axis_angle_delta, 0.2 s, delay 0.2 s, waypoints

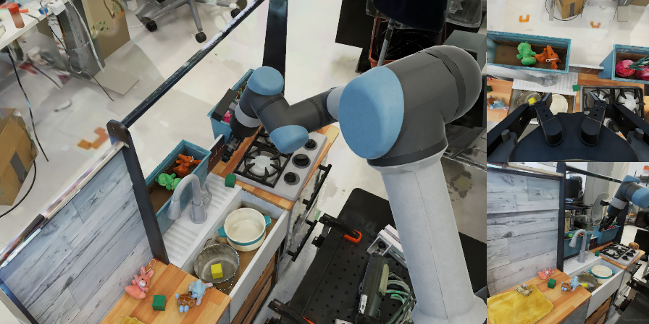R 712 -170 318, 33 4 -94, 17 -99 1, 73. Camera 214 539 1269, 35 -55 -76, -84 -54 0

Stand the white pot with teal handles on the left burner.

position: -8.3 4.8 -5.3; rotation: -0.33 0.71 0.62 32.9; gripper: 7.3
